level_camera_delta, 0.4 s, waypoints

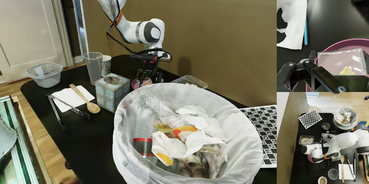R 65 463 711, -11 90 -43, -76 20 62, 73. Camera 498, 3 56 83, 100 -5 0

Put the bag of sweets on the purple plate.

R502510501502501499460
